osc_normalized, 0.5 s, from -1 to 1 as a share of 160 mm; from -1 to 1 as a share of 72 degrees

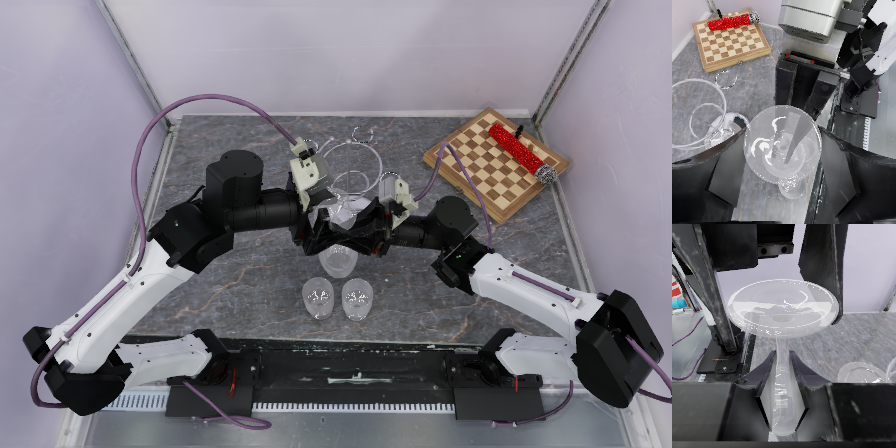R 183 30 304, 4 99 13, 100 -4 -1, 15. L 186 24 362, 30 -90 -31, -95 -32 2, 70. Camera -167 9 952, 50 3 -87, 1 -100 -3

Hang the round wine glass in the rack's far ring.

[-0.010, 0.003, 0.009, 0.000, 0.000, 0.000, 0.97, 0.000, -0.004, -0.006, 0.001, -0.002, 0.000, -1.00]
